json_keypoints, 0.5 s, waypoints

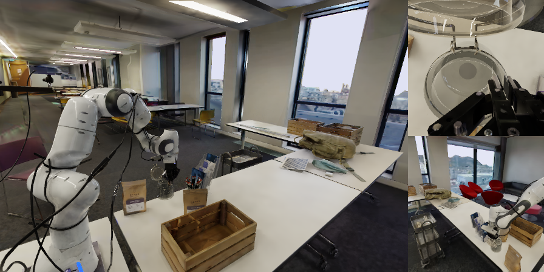R 522 260 115, -1 1 -100, 98 19 -1, 11. Camera 14 -739 717, 58 77 -26, 80 -59 3
{"arm": {"points": [523.6, 259.7, 235.3, 507.1, 257.5, 115.4, 537.8, 263.4, 115.2]}}

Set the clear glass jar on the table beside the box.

{"arm": {"points": [529.6, 266.3, 201.7, 519.0, 265.9, 81.8, 539.1, 269.3, 81.7]}}
